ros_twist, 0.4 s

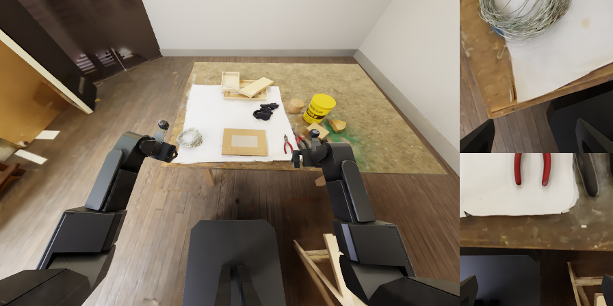R 477 -292 99, 29 0 -96, 0 -100 0, 99. L 509 277 121, 35 -13 -93, -35 -94 0, 65. Base. Camera 219 24 617, 50 0 -86, 0 -100 0

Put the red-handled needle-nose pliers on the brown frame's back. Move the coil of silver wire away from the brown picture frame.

right_twist: {linear: {x: 0.000, y: 0.000, z: 0.000}, angular: {x: 0.00, y: 0.00, z: 0.00}}
right_gripper: {position: 0.099}
left_twist: {linear: {x: 0.000, y: 0.000, z: 0.000}, angular: {x: 0.00, y: 0.00, z: 0.00}}
left_gripper: {position: 0.066}
cmd_vel: {linear: {x: 0.049, y: 0.005}, angular: {z: 0.000}}
